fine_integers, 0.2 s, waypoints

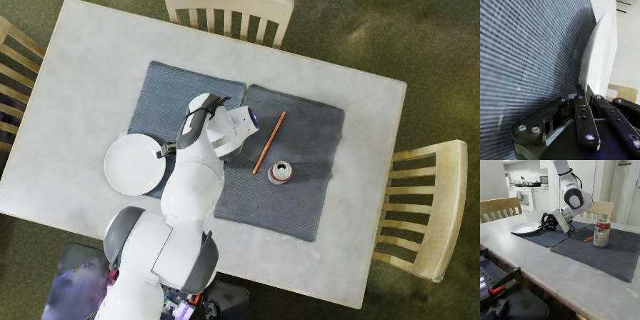R 522 90 25, -44 74 -51, -26 43 86, 7. Camera 391 -190 1253, 14 3 -99, 26 -97 1
52201,8968,2525,6695,-24317,-13944,701

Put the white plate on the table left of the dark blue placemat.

52408,8868,2844,6635,-24263,-14090,0
